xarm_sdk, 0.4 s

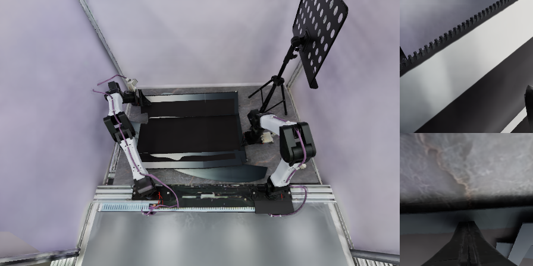R 269 -199 21, -7 7 -99, -100 -4 7, 0. L 552 400 81, 53 -68 -50, -46 -73 50, 76. Camera -174 23 944, 50 3 -87, 1 -100 -3
right.set_servo_cartesian([269.3, -199.0, 21.0, 176.0, 4.1, -88.0])
right.set_gripper_position(0)
left.set_servo_cartesian([551.9, 399.5, 81.1, 134.8, -44.8, 2.8])
left.set_gripper_position(741)

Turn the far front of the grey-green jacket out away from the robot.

right.set_servo_cartesian([266.7, -200.1, 8.9, 175.3, 3.6, -87.5])
left.set_servo_cartesian([526.0, 402.2, 128.6, 146.8, -51.9, -14.4])
left.set_gripper_position(666)
